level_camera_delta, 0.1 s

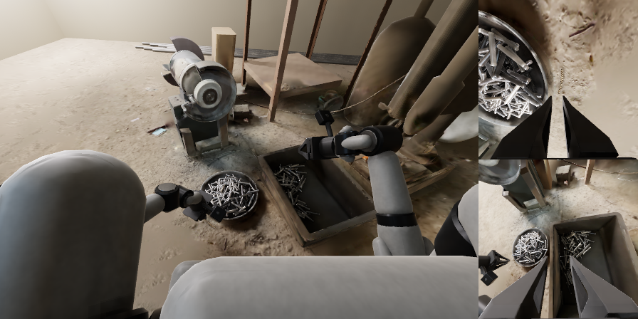R 220 447 474, -36 70 62, 93 22 29, 38. L -131 686 366, 17 99 5, -49 13 -86, 17. Base. Camera 748, 0 72 69, 100 0 0

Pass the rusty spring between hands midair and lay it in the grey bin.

R500500500500500500501 L495505500506513505501 B500500500
